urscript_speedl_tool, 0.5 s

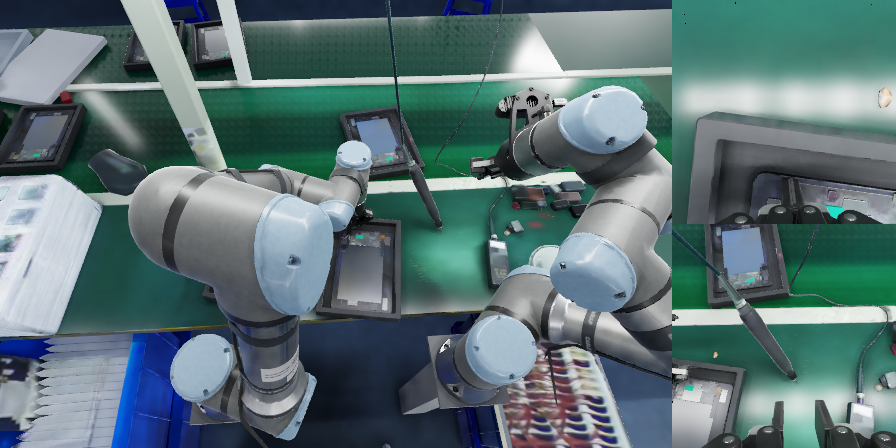R 303 567 466, -3 88 46, 100 0 5, 24. L 40 901 535, 0 100 0, 100 0 5, 2. Camera 936, 0 85 52, 100 0 0

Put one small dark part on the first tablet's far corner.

speedl(in_tool([0.000, 0.000, 0.000, 0.00, 0.00, 0.00]), a=5) # right
rq_move(186) # right
speedl(in_tool([0.000, 0.000, -0.003, 0.00, -0.01, 0.00]), a=5) # left
rq_move(185) # left
